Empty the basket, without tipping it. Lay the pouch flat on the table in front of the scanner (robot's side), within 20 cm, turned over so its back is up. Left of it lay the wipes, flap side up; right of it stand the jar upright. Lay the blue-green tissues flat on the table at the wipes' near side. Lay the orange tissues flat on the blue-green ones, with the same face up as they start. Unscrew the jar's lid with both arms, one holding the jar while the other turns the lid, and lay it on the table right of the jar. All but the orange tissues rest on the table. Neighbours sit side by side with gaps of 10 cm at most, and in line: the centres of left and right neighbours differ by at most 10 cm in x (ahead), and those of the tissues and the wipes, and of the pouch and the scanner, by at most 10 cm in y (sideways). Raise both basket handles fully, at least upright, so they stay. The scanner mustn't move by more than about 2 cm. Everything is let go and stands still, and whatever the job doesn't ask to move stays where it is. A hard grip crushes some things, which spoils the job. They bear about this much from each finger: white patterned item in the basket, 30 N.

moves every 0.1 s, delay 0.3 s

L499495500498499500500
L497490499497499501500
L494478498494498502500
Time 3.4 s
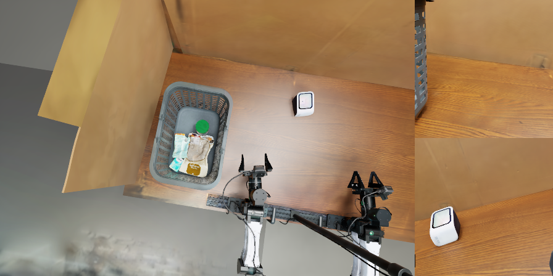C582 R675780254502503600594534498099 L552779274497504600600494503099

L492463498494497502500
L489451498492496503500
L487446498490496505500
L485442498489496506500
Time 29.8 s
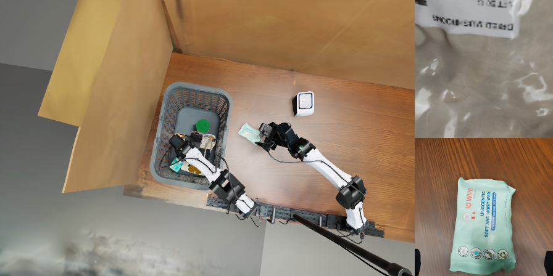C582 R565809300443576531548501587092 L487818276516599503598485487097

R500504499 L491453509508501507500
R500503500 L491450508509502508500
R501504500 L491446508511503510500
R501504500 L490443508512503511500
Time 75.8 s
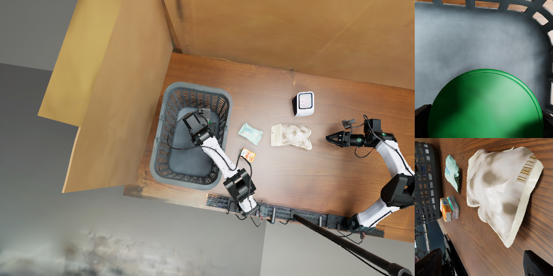C582 R648804293414549513549587497060 L496801311506591541600497493067

R522494472560483498513 L509401497517520516500
R517496473561485497517 L516402495518521516500
R514498475562486497511 L520404494518522516500
R508501477561488496510 L526404491518523516500
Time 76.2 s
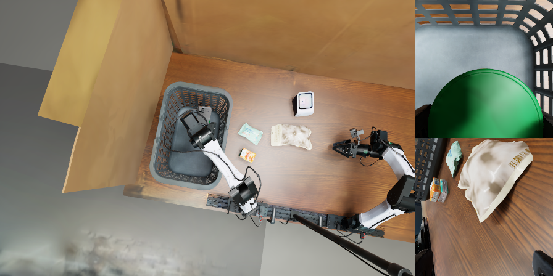C582 R657808284411542520546582535076 L495781309503589545599504485067

R505506481560489496505 L533405490519524517500
R500512484552491496500 L543417490518525516500
R499515487545494496500 L550430490516526514500
R498510490536496497500 L562449490511528511500
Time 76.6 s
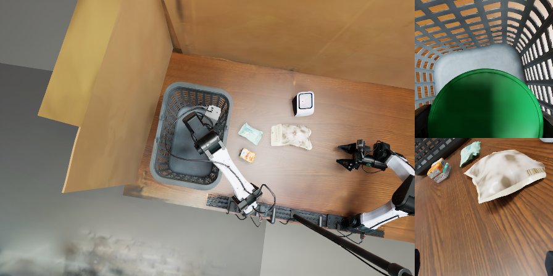C582 R662810276409529529540549577093 L500756307502584554593518468067

R499507493528498498500 L569463490508529510500
R499503496518499499500 L579478491504532508500
R500501497509499501500 L583487490502533506500
R500500498503499502500 L582498490500532505500
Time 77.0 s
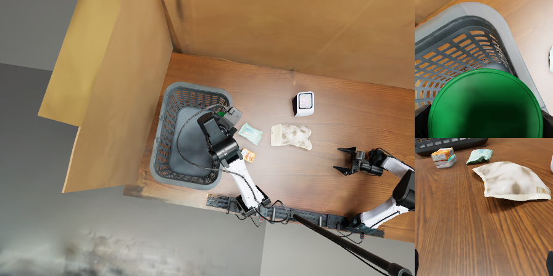C582 R662814271408520533535512593094 L515740305508580559579531448067

R501500498 L580506489499531505500
R501501498 L577515486496530504500
L574519486495529504500
L572521486495528504500
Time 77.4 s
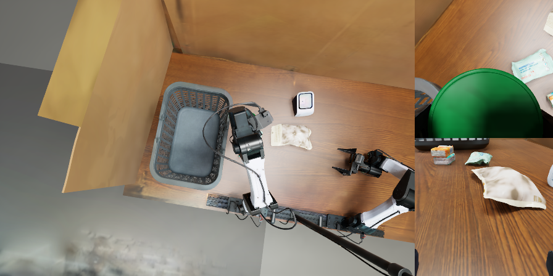C582 R661815271408517535535501594094 L544740304525583550555531422067

L571524486494528504500
L570530487493528503500
L569536489492527503500
L569538488492527503500
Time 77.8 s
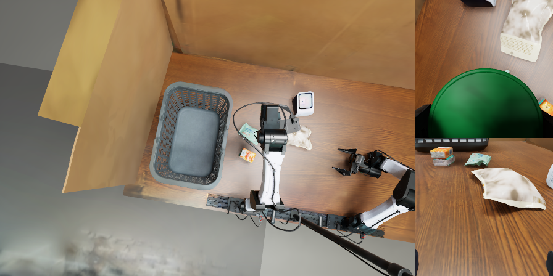C582 R661815271408516535536501593094 L571747300536587533524525406067

L569537487493527502500
L568538485494527501500
L568537484495526500500
L568537482495526498500
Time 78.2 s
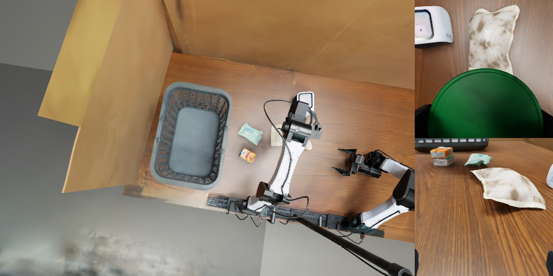C582 R661815271408516535536501593094 L596760295539592510493514401067

L568536481495526497500
L567536480496526495500
L565537479497526495500
L559537478496526494500
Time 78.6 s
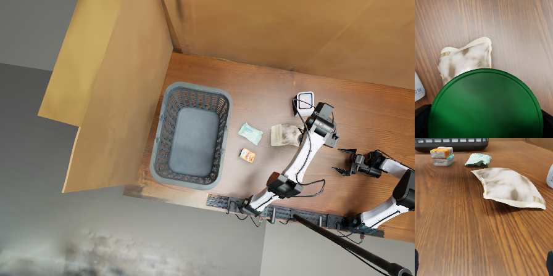C582 R661815271408516535536501593094 L618776289535593490465503406067

L555538478496526494500
L542535482496523493500
L531531485497521493500
L519523491497518493500
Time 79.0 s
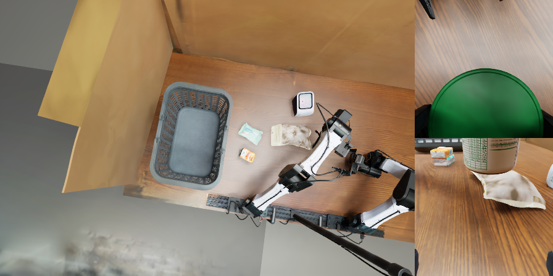C582 R661815271408516535536501593094 L639792282529592476441498419067

L512518496498515493500
L508513498499511493500
L506511498499507494500
L505509497499504495500
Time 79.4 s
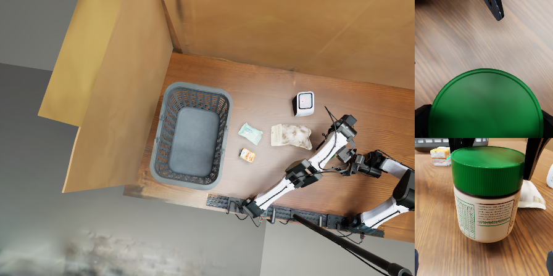C582 R661815271408516535536501593094 L648806277525591467426495433067

L503509495498503497500
L502504495498502497500
L502500496498502497500
L501500496498502498500
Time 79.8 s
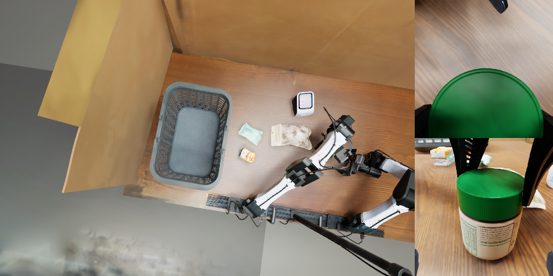C582 R661815271408516535536501593094 L648811278524591465422497437067

L501500496498502498500
L501500496
L501500497
L501500496
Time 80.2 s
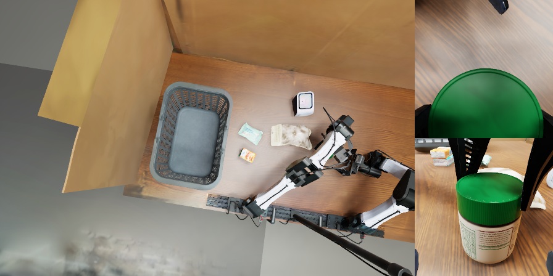C582 R661815271408516535536501593094 L649811277525590465422498438067

L501500497
L500500498
hold
hold
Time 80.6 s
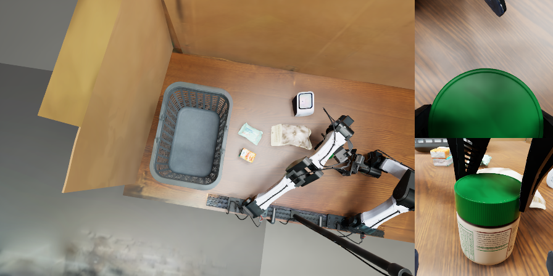C582 R661815271408516535536501593094 L649811277526590464421498439067

hold
hold
hold
R498501501500500500500
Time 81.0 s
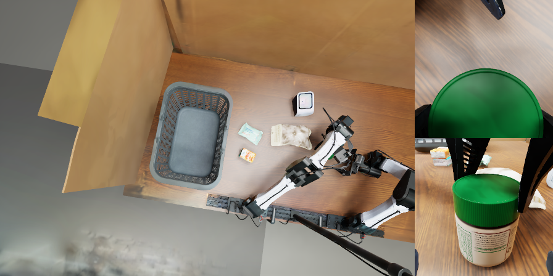C582 R661815271408516535536501593094 L649811276526589463421498439067

R497502502
R493502503
R491502504496500502500
R486500505494500503500
R484498506494500503500
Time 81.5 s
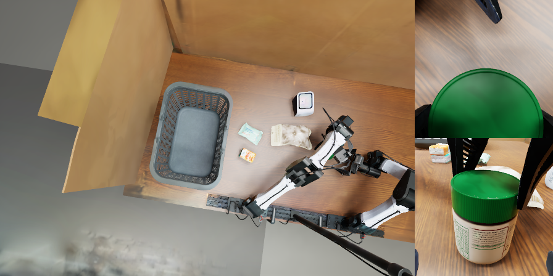C582 R662817271408517536536497593094 L649811276526589463421498439067

R483495507492500504500
R483493507490501505500
R483492507490501505500
R482495505488500505500
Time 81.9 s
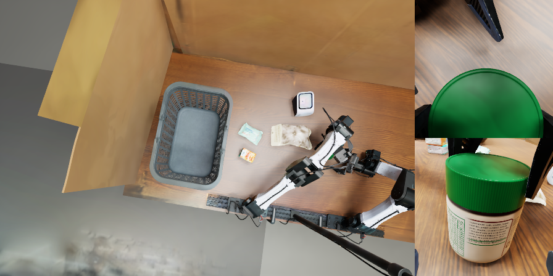C582 R659821273409517537536492593095 L649811276527589463421498439067

R482497504487500504500
R482497505489500503500
R483498504489501503500
R484499504489501503500
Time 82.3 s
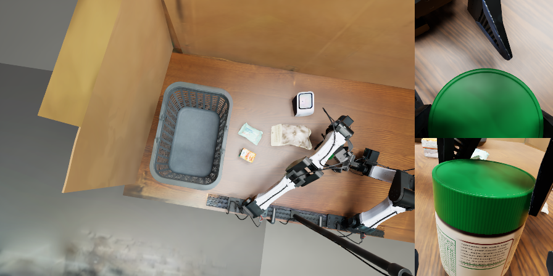C582 R654821275408515537536492593095 L649811276527589463421498439067

R488501503488501503500
R490502502489501503500
R493503501492501502500
R494502500493500502500
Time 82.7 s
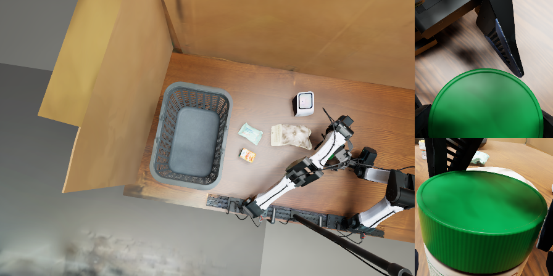C582 R650820277408516537536494593095 L649811276527589463421498439067

R496502499494500502500
R496501500496500501500
R496501499496500501500
R496500500497500501500
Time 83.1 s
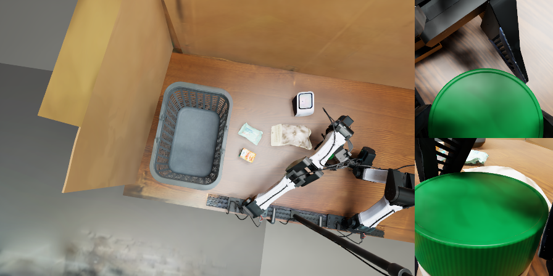C582 R648820278408516537537499593095 L649811276527589463421498439067

R497500500498500500494
R498500500498500500494
R499500500499500500488
R500500500500500500488
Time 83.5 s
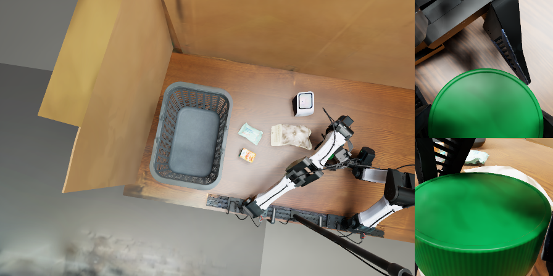C582 R648821278408516537537501593095 L649811276527589463421498439067

R500499500500500500488
R500499500500500500488
R500499500500500500488
R500499502501500499488
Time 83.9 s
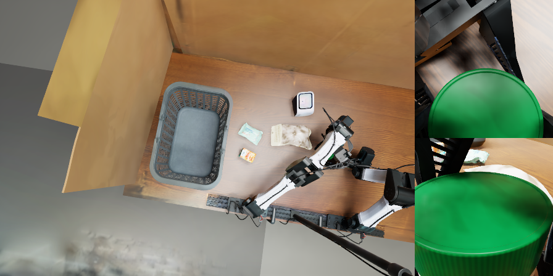C582 R647821278408517536537502593077 L649811276527589463421498439067

R501499503501500499488
R501499503501500499494
R501498503502500499494
R501499503502500499494
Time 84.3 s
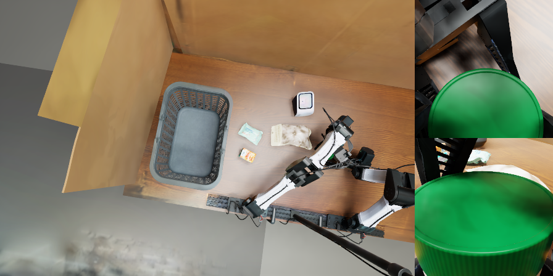C582 R647821277408516536537503593068 L649811276527589463421498439067

R501499503502500499504
R501499503
R501499503
R501499503
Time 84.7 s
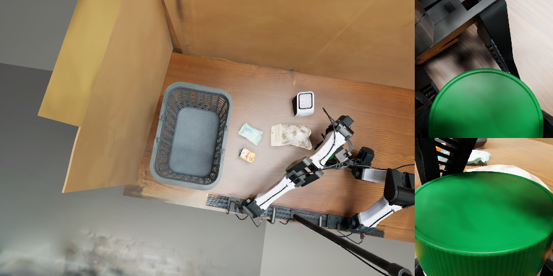C582 R647821277408516535536503593068 L649811276527589463421498439067

R501499502
R501499502
R501499502
R501499502
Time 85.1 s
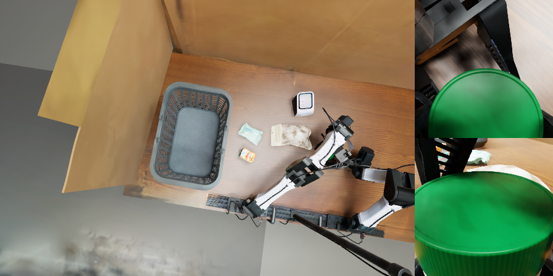C582 R647821277408516535536503593068 L649811276527589463421498439067

R501499502
R501499502
R501499502
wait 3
R500499501500500500490 L500500500501498500490
L501500500500496500490
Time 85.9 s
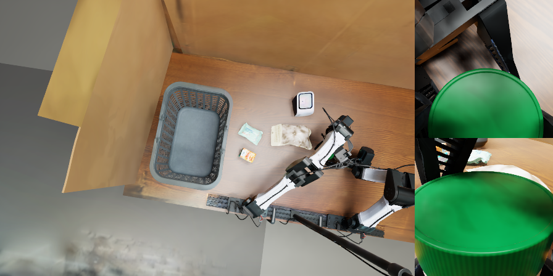C582 R647821277408516535536503593068 L649811276527589463421498439067

L500500499500490501490
L500500499499484501490
L500500499498474501490
L501499500497466502490
R501500499497501501490 L501500500495455502490
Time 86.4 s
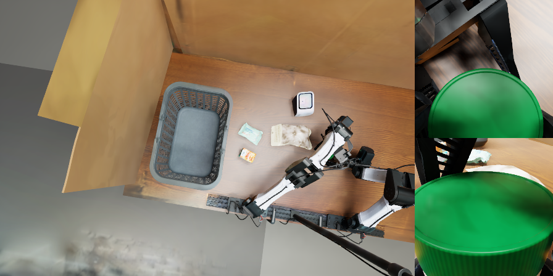C582 R647821277408516535536501593068 L649811277529589466423501437067

R500500499496501502490 L501500501495448502490
R500500499496501502490 L501500501494441503490
R499501498496501502490 L501499501493435503490
R499500496496500502490 L500499500493432503490
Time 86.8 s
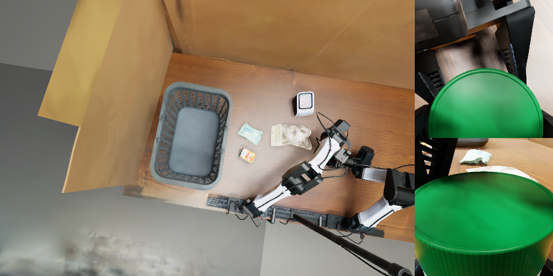C582 R647821278408517535535498593068 L649811277540589478445504417067

R498501494496499502490 L499499499493431503490
R498500495498499502490 L498498499494436502490
R499499497 L498496500496442501490
R500500497 L498495500498455500490
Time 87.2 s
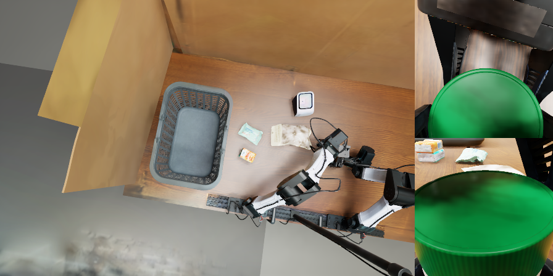C582 R647821279409517536537500593068 L649811279547588504502503400067

L499495500499466499490
L499491500500479499490
L500486500500488499490
L500478500500494499490
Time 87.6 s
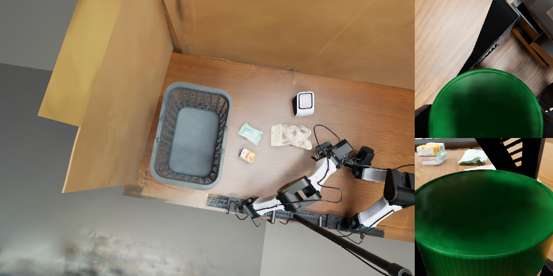C582 R647821278408517536537504593068 L649811279537590523552500415067

L502470500501496498490
L503463502502497497490
L504460502502498497490
L504466502502498496490
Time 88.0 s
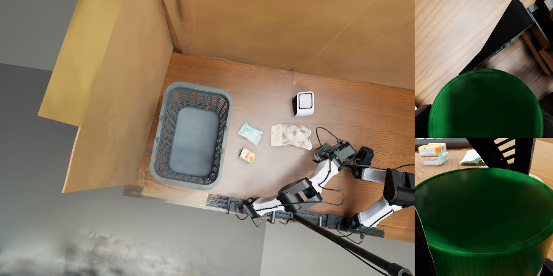C582 R647821277408517535536504593068 L648810278533591526562500422067

L504475503502498496490
L507480504502498495490
R498499499 L507480504502498495490
R498499499 L507480504502498495490
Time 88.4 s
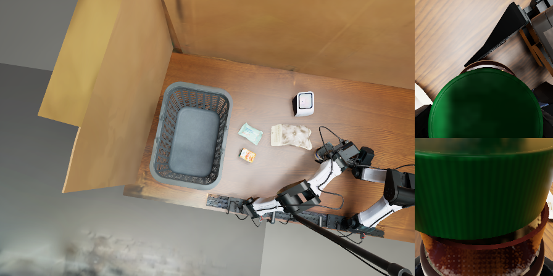C582 R647821277408517536537502593068 L647805277530592526563501422067

R498499499 L507480504503498495490
R498499500 L508481504503499495490
L506484503502499496490
L504490501501500497490
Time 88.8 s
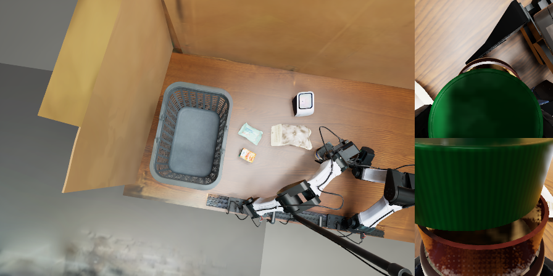C582 R647821278408517536537502593068 L647804277530592526563501423067

L502497499
hold
L501502499
L501502499
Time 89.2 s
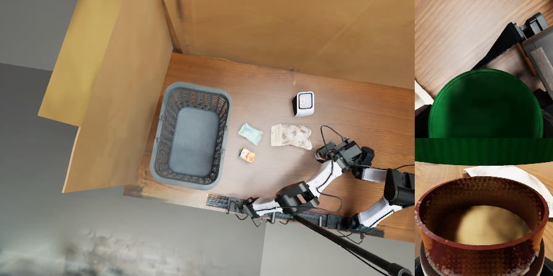C582 R647821278408517536537502593068 L649799279534590528564500423067

L500502499
L500502499
L500502499
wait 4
R500500500500500500532
R500500500500500500532
R500500500500500500518
hold
R505497503501501499500
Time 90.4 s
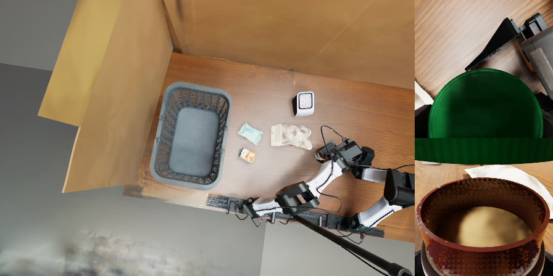C582 R647821277408516536537502593089 L649799279534590528564500423067

R510494505502502499500 L499502499
R513491505504501499500
R516489504506501498500 L499502499
R515490501507500498500
